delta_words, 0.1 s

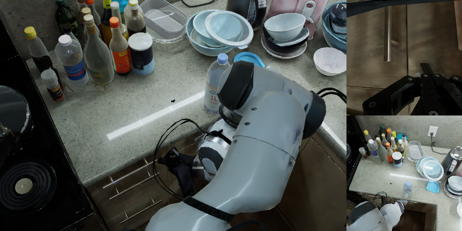R -43 1166 573, -78 51 37, -29 -82 50, 1. Camera 1030, 0 83 55, 100 0 0

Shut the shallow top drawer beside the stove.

R left 2 up 1 away 8 cw 1 close 1
